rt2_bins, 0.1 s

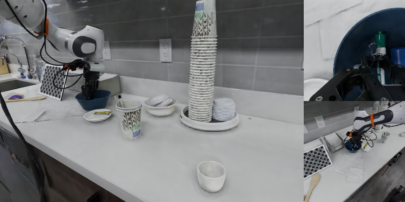R 683 249 50, -10 22 -97, 90 43 0, 31. Camera 138 -575 349, 74 59 -33, 60 -79 -5

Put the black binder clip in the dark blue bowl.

0 128 128 128 128 128 128 254
